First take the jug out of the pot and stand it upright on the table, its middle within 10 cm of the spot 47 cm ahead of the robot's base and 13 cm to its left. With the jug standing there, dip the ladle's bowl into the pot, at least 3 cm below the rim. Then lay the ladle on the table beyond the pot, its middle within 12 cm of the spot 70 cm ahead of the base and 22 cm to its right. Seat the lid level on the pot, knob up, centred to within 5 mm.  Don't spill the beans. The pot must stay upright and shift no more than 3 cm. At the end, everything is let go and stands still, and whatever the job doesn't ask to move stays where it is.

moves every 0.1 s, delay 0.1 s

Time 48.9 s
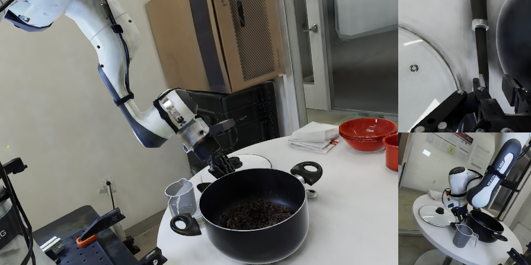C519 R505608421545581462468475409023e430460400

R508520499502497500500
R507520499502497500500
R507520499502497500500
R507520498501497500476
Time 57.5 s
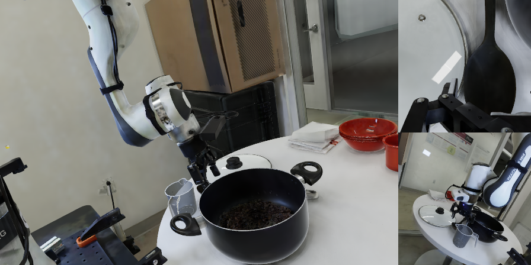C519 R489606426526596492469500405084e437448389

R500514500
R500514501
R500513501
R500511502
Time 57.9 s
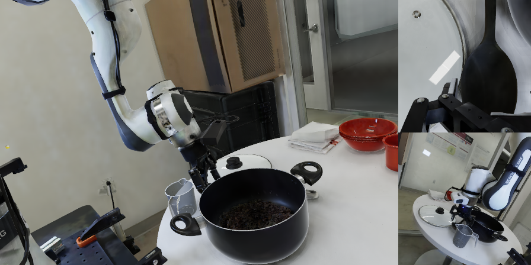C519 R489609426526596492470500405084e437451391

R500508502
R500508502
R500508502
R500507501
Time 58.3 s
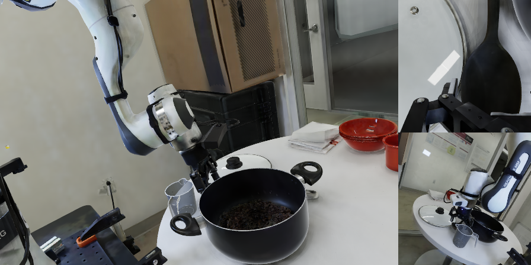C519 R489612426526596492471499404084e437453392

R500505501
R499503501
R499502502
R499501502
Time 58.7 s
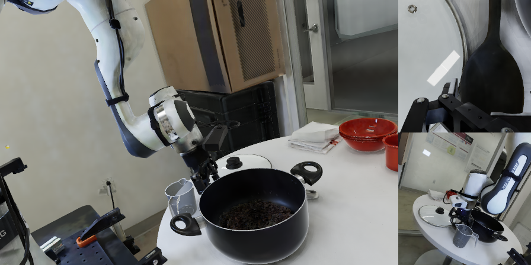C519 R489614426526596492471499404084e438455393

R499500501501501500460
R499500500501501500460
R500500499500500500460
R500500499500500500460
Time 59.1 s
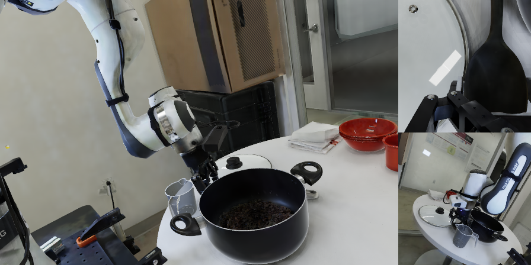C519 R489614426526596492470501405070e438455393

R500500499500500500460
R500500499500500500460
hold
hold
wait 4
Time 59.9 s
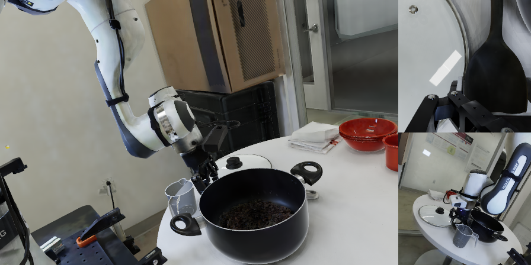C519 R489614426526596493470501405070e438455393

hold
hold
R499500499500498500490
R499499499500496500490
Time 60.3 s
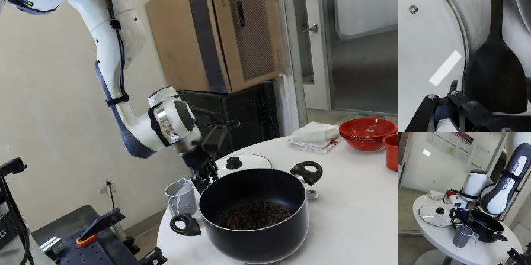C519 R489614426526596493470501405070e438455393

R499498500500492500490
R499498500500490500490
R498497501499488500490
R498497501499487500490
